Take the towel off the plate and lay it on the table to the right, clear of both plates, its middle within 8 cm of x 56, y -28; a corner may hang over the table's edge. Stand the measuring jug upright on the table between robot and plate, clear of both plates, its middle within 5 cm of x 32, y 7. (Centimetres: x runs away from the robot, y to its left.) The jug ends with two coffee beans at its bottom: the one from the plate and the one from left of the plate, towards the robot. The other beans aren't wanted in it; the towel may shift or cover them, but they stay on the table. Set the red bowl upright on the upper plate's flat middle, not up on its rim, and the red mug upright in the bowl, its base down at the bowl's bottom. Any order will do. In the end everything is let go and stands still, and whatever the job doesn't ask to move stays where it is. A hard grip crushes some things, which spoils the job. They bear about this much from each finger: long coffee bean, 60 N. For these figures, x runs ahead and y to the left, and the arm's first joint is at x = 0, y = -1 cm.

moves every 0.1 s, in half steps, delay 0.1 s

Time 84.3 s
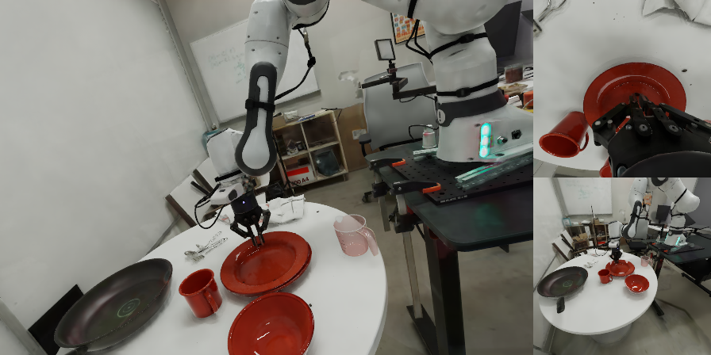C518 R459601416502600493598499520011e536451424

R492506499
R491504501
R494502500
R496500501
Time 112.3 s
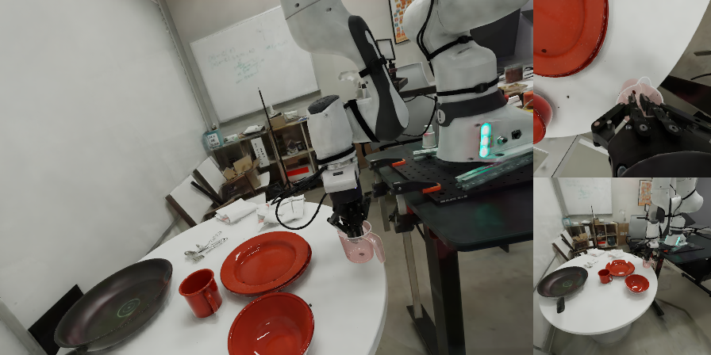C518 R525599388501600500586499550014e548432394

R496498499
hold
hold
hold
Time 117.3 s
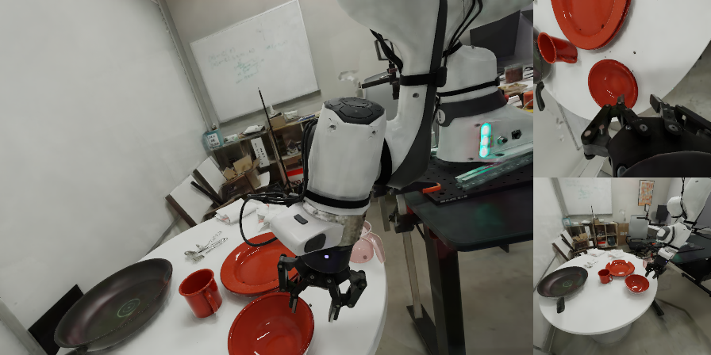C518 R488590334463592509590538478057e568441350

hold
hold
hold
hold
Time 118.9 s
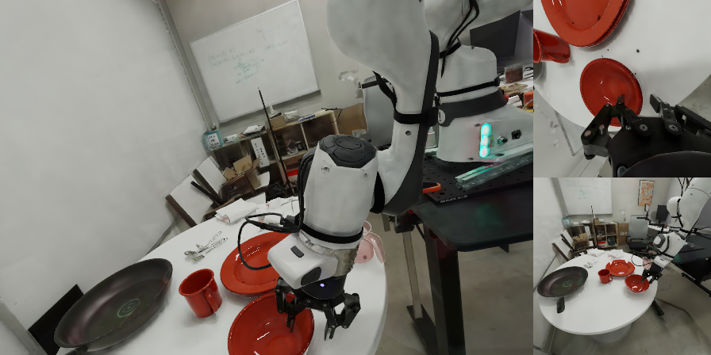C518 R484601335463592511590538479056e563452347

R497504497496502501460
R497502497496500501460
R499502497497500501464
R498502499498502499474
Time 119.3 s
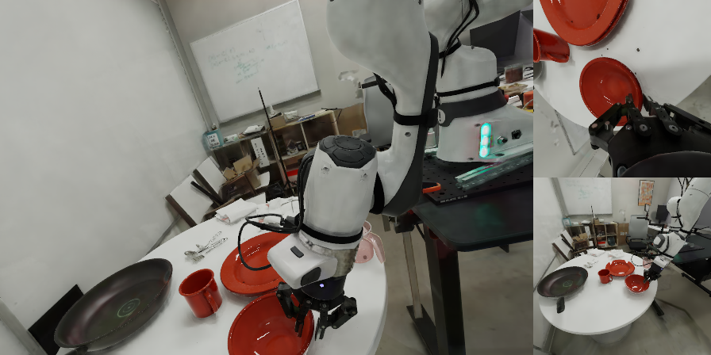C518 R484602335463592510590538479026e563452347

R500502500500502500483
R500500500500502500492
R500500500500500500495
R500500500500500500495
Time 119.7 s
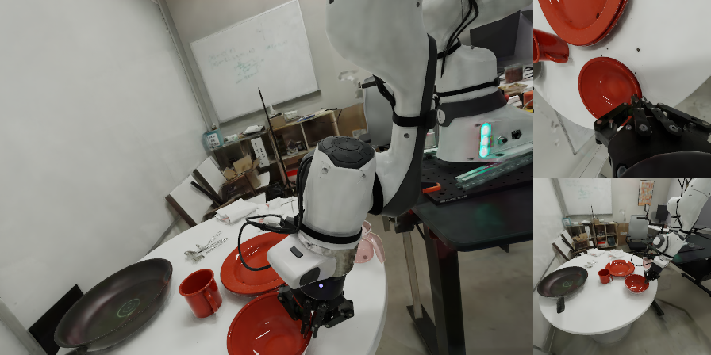C518 R483602335463592509590538478004e562452347

R500500500500500500495
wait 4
R500478500
R502458501
R502420501
R505386504
R509396510
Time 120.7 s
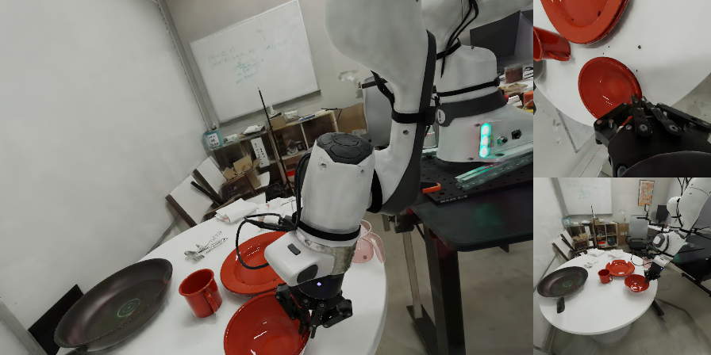C518 R482599333462592508590539478004e563450348

R515420518
R520450522506498496495
R522474522506498496495
R520484522508498496495
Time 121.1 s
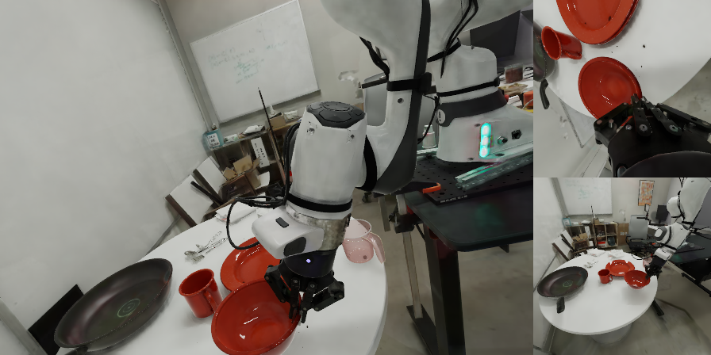C518 R481589332461592507589539476004e565442352

R517486519508498496495
R512484513505498498495
R509484505
R506488500
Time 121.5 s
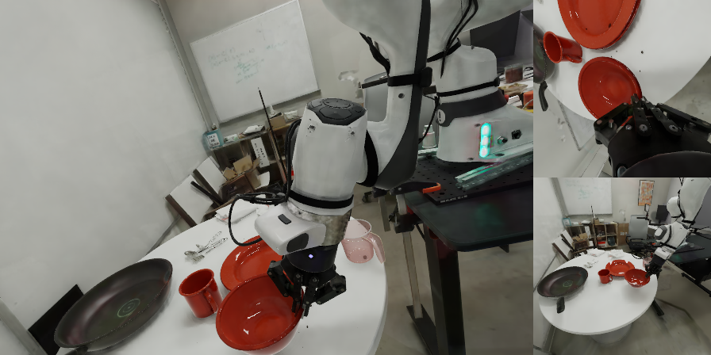C518 R483589335463592509590538478004e565441353

R503494499
hold
R501504498
R499504497
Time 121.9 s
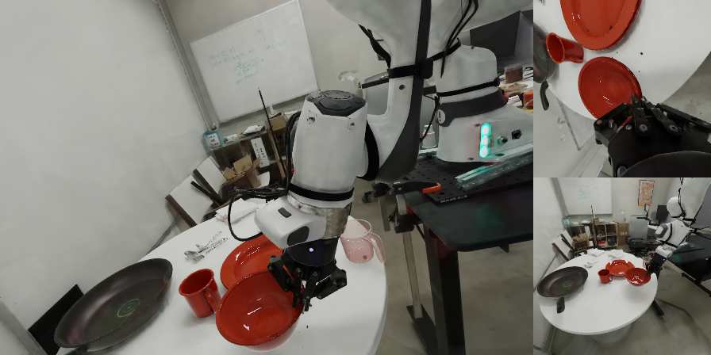C518 R484587335463593509590538478004e566439354

R498504499
R496504499
R496504501
R496504501
R496504501
R496504501
R491504525
R490504547
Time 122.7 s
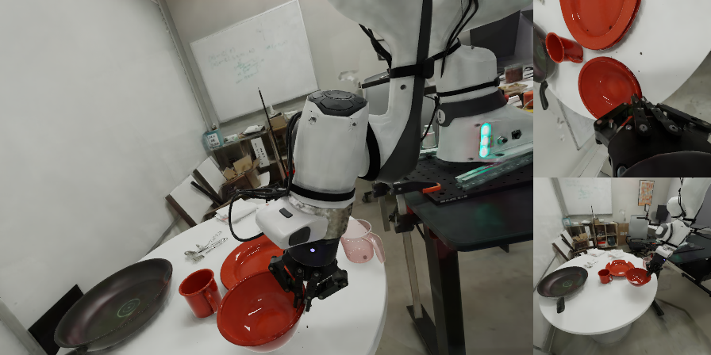C518 R484587335463593509590538479004e566439354

R487502574
R488500589
R489500592
R489500593494496500495
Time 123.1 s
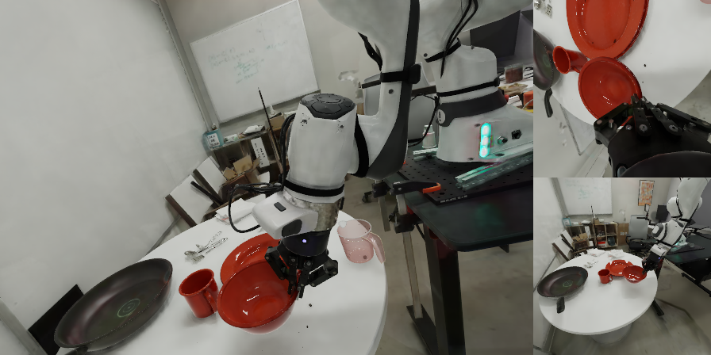C518 R482587345463592512589539478004e565439355

R489498592494496500495
R489498592494496500495
R490498590496496501495
R490498590496496501495
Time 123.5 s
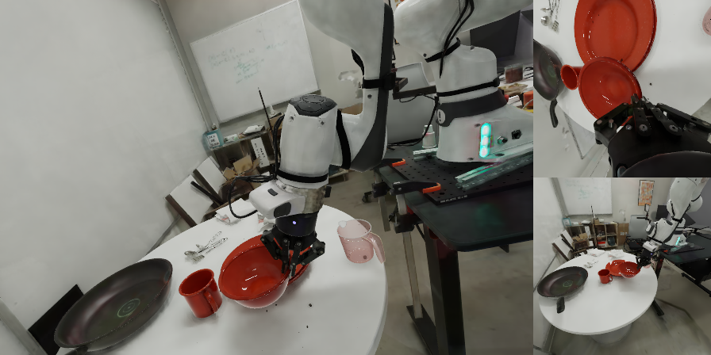C518 R480587361463592512589539477004e561439358

R490498590496496501495
R490500590494494500495
R489500592494494500495
R489498592494496500495
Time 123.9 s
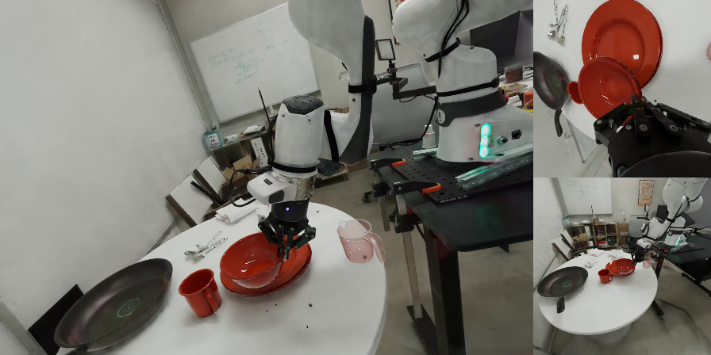C518 R478587375463592513590539478004e557439363

R488498591494496500495
R488498589493496502495
R489498581493496502495
R492514567495496502495
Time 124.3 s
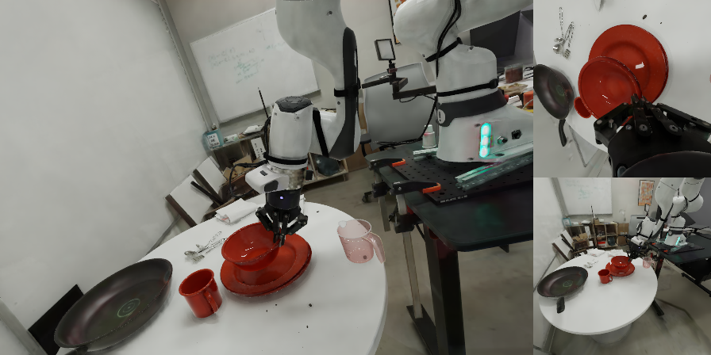C518 R477587390464592512590538477004e551440369

R493526551495494502495
R494528530495494502495e468530519
R492534510495494502495e471534511
R488534498495496502495
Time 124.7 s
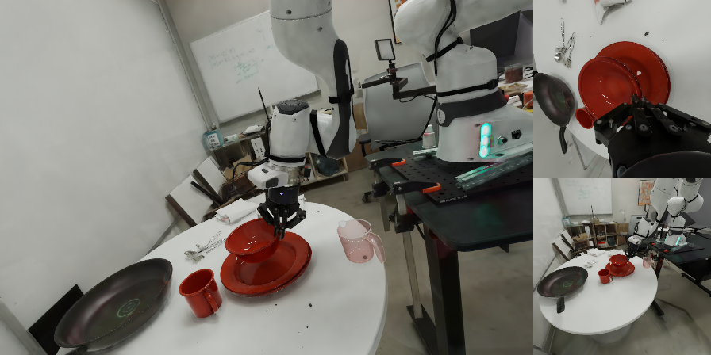C518 R477590399464593512590538478004e547443372

R486532491492496504495
R487528489494498504495
R488524492494498504495
R490522492494498504495
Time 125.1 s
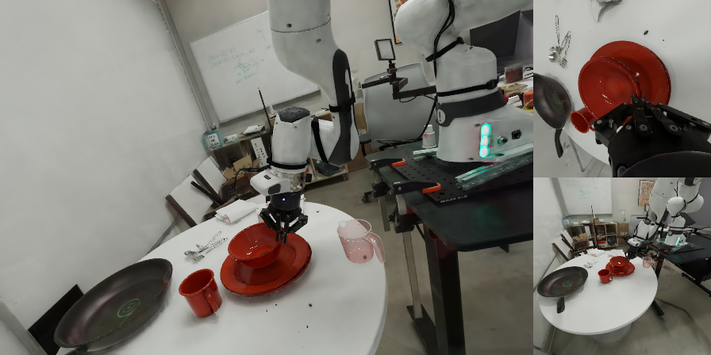C518 R477594400465593512590537478004e545446372

R490516492494498504495
R490516492494498504495
R493518491494498504495
R493514491494498506495
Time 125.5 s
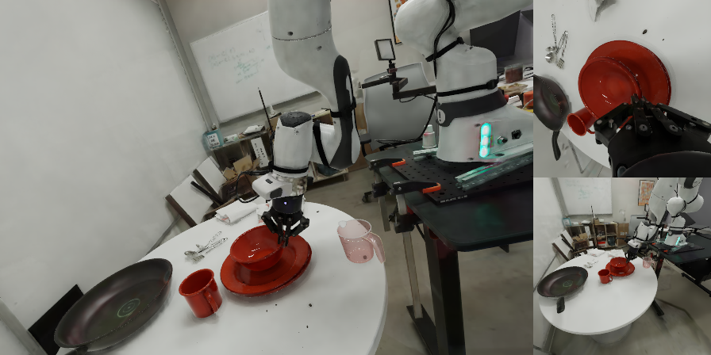C518 R478596400465593512590537478004e544449371

R491512490494498506535e487512512
R490508492494498504535e488506515
R493504491494498504534
R496502494495498502525
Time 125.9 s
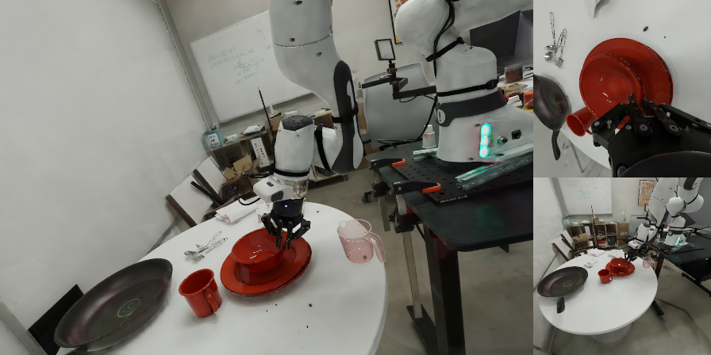C518 R477598399464593512590538479019e543450371

R495500496495498502516
R498500495495498502507
R497500497
hold
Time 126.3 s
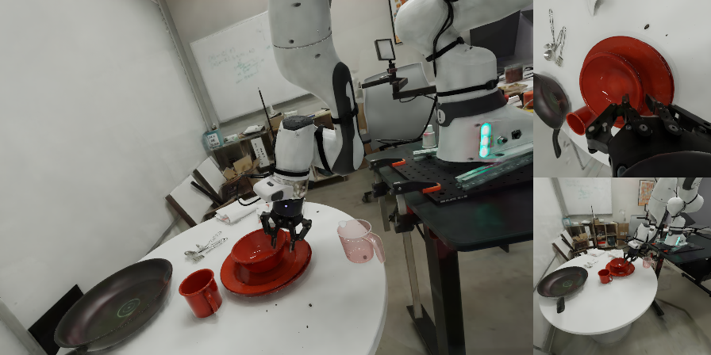C518 R477598399463592510590538479040e542451372

hold
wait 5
R511476498
R521452495
R538416483
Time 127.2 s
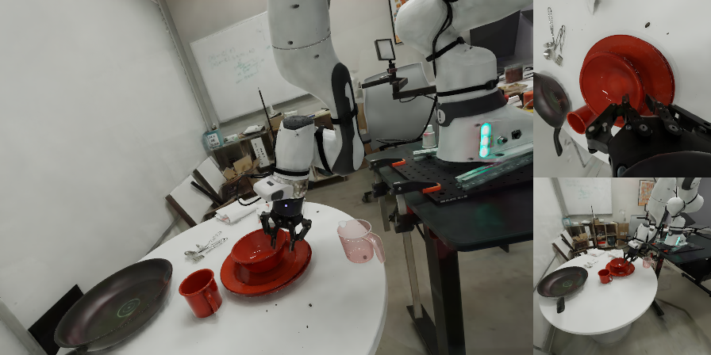C518 R476597399463592509590538479040e543449373

R553388474501498498500
R556404448501486490500
R555434426505476480500
R543462437505476480500
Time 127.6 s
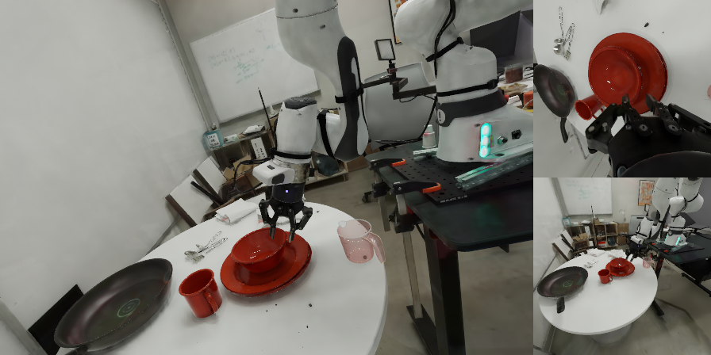C518 R479588395461592507590539480040e548441372

R529482434505474480500
R523496434507470481500
R517502440507472481500
R508506435507468481500
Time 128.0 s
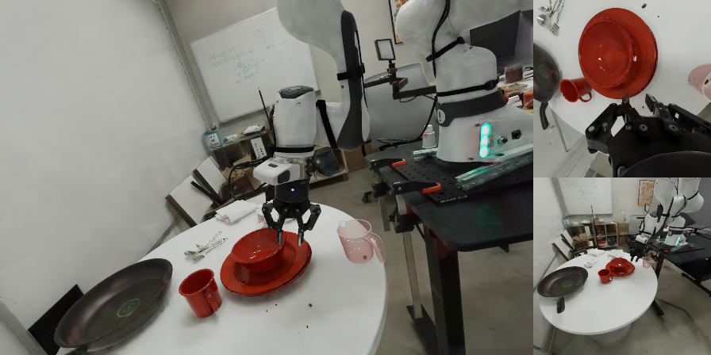C518 R485585380470596502595530495040e552432381

R503508431507466481500
R501508443508470484500
R499522447508466482500
R503540448509462480500
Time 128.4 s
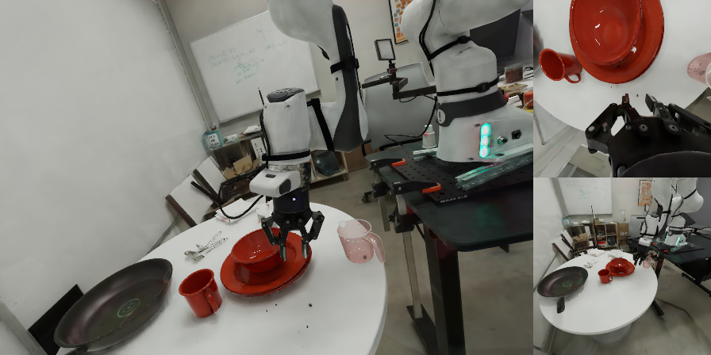C518 R486586368479598499597521511040e550431391

R506564453508460477500
R502582463506462477500
R502584475505470479500
R500582487504476482500
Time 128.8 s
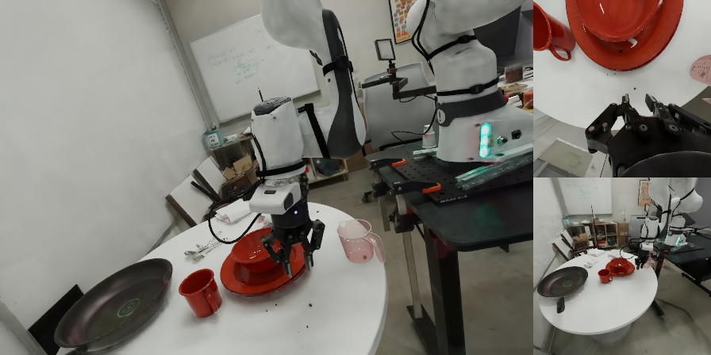C518 R486591361488599499594512531040e545435397

R499574496505480485500
R500564500505484487500
R499554502506486489500
R499546502505490491500
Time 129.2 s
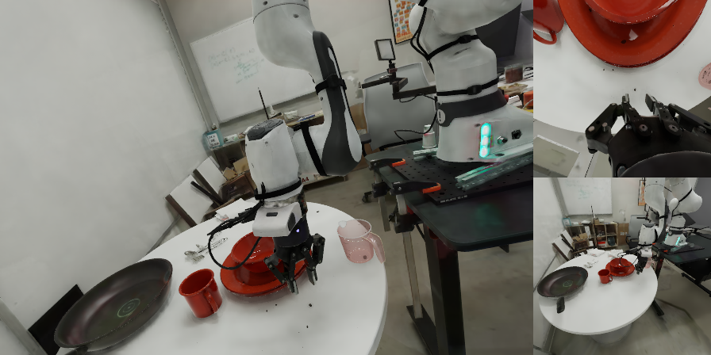C518 R486599360494600498591506541040e539442399

R501540503505492491500
R503538503505492491500
R505536504505492491500
R504538506505492491500
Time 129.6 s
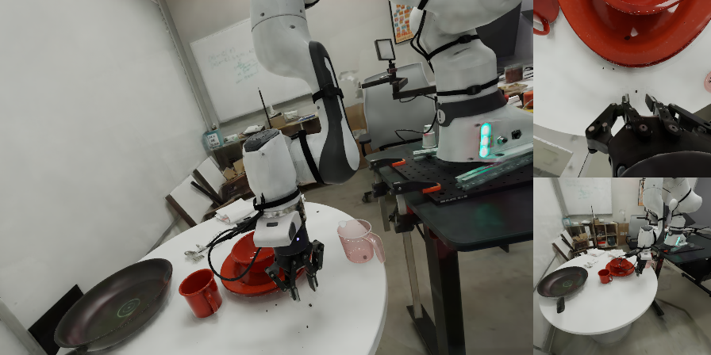C518 R486603359497600498589504545040e537446400

R504532506505494493500
R504526506505498493500
R506520506504500495500
R506518506504500495500
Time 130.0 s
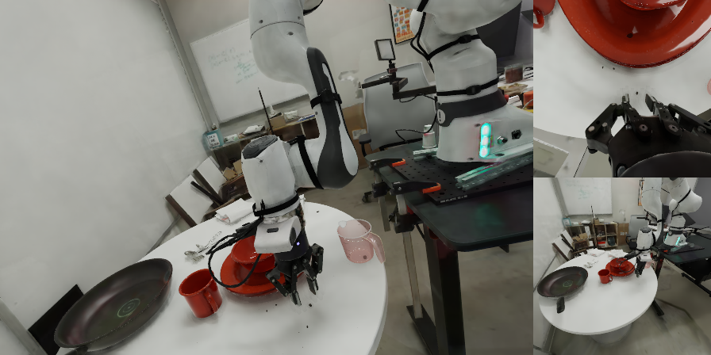C518 R486605359498600498588503547040e536448401

R506516506504500495500
R506516506504500495500
R505514504
R504510501
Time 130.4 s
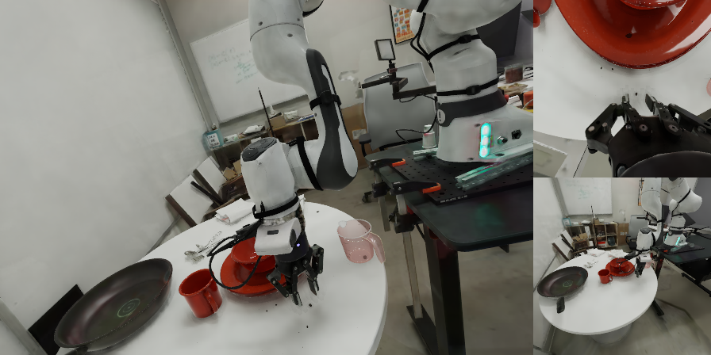C518 R486606360499600499588501547040e535449401

R502506501
hold
hold
hold
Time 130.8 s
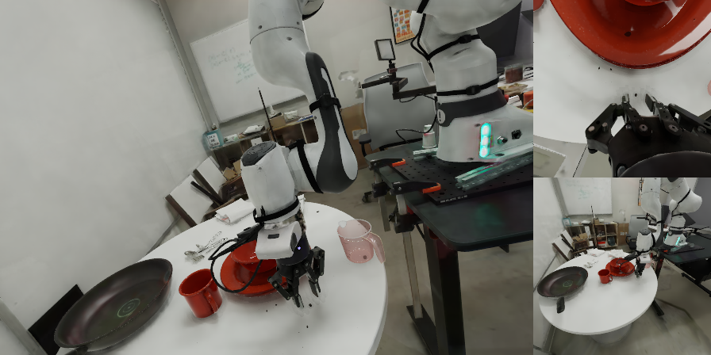C518 R486608360500600500588500547040e535450401

hold
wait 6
R502502501500502500482
R504506499500506500482
R504510499500508500485
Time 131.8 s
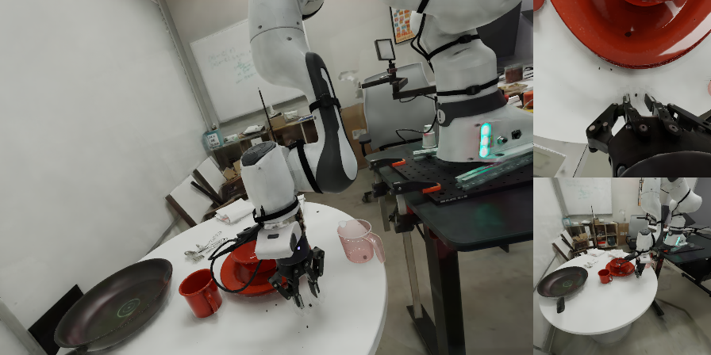C518 R486608360500600500588500547032e535450401

R504514499502510501495
R504516499502510501500
R503516499502508501500
R500516500501506503500
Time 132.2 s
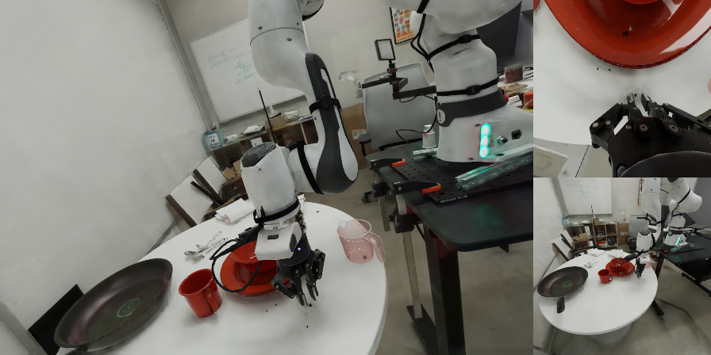C518 R487608360501600500589499545021e535450401

R498516499
R496514499
R495514496
R493514495
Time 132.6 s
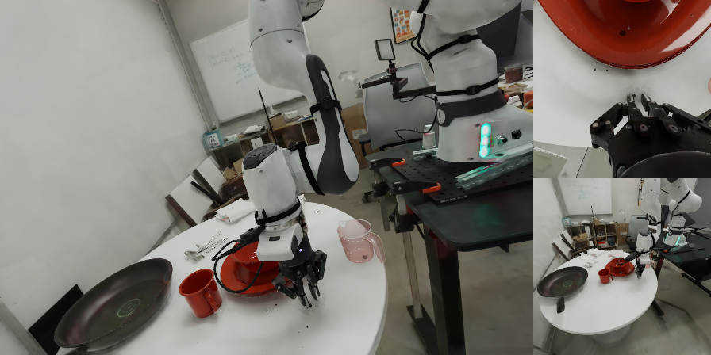C518 R488609360502600500590498544021e534451401

R493514495
R493516495
R493516495
R493514495
R491512495
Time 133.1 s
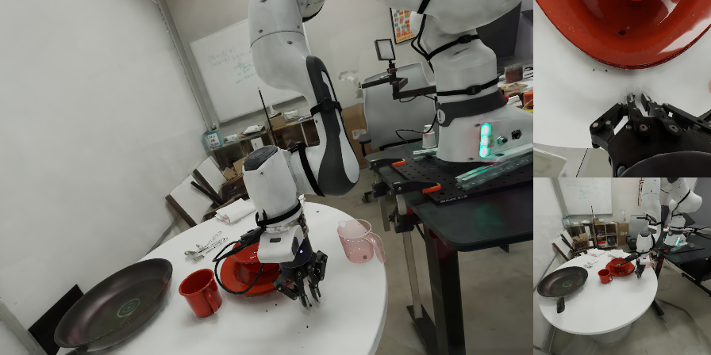C518 R488610360502600500590498544021e534451400

R491512495
R491510495
R493510495
R494510494
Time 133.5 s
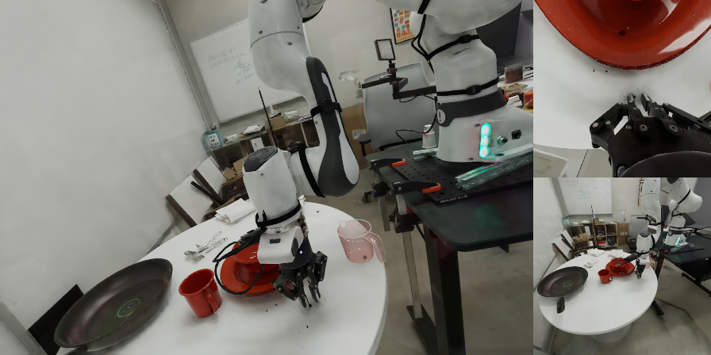C518 R487610360501600501590498544021e534451400

R496508494
R500500500500500500500
R500500500
hold
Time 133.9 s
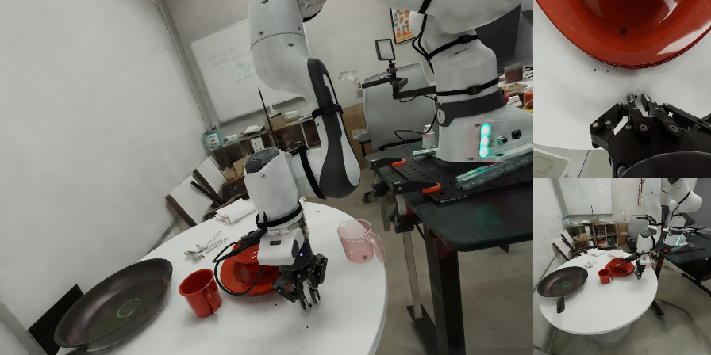C518 R487611360500600501590499543021e534452399

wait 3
R502502501500500500494
R502502501500500500494
R502502501500500500491
hold
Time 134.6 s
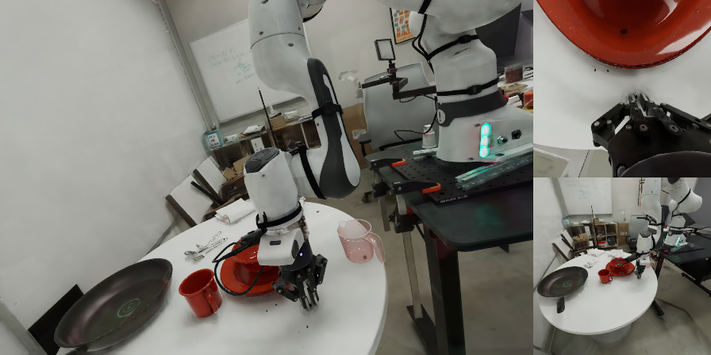C518 R487611360500600501590499543015e534452399

R502502501500500500492
hold
R502502501500500500493
hold
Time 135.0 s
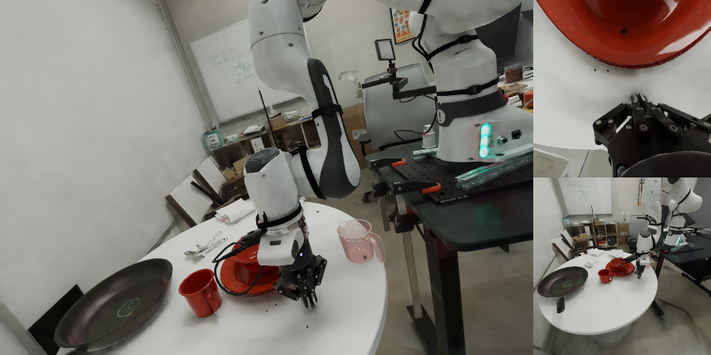C518 R487611360500600500590499543007e534452399

R502504501500500500492
hold
hold
hold
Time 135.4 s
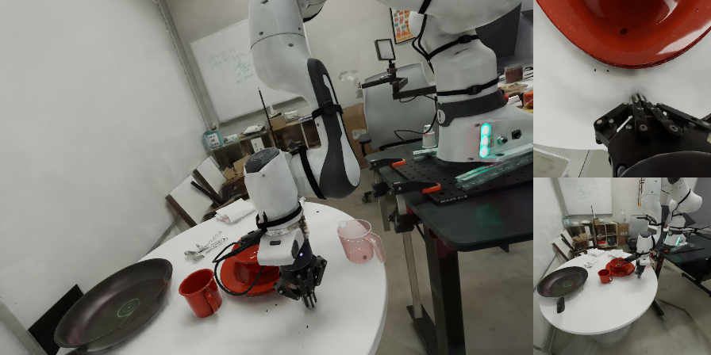C518 R487611360500600500590499543004e534451399

R502484501
R502466501
R502434501
R501402503
R503406503
R507422509
R512446513
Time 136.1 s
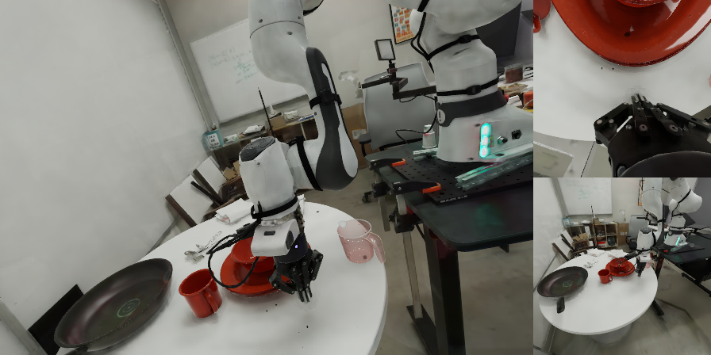C518 R485604358499600499591502542004e536448400

R517466512502498494496
R512476508
R504484506
R499490504
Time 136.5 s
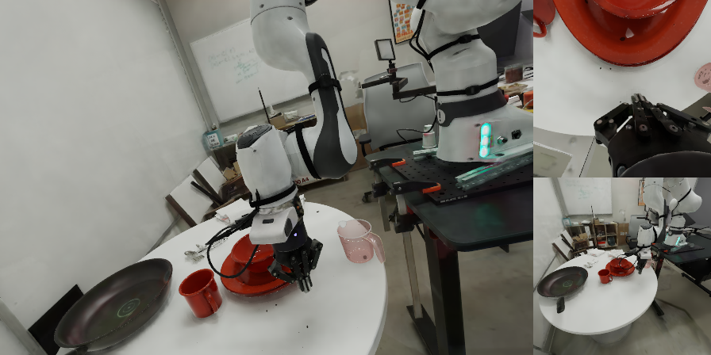C518 R487600360501600500591499543004e539443402

R496498499
R497502497
R497504497
R497504497
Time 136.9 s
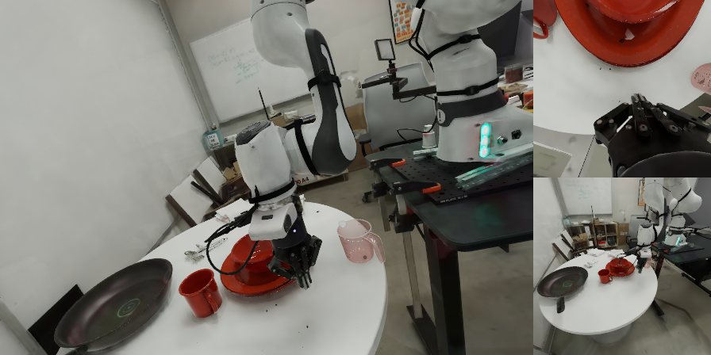C518 R488598360501600500590499543004e539442402

R496504499
R496504499
R496504499
R496504499
R496504499
R496504499
R510482508500510500496
R523458519502518501496
R546426537502534501496
R568396553501546503496
R583396565501548503496
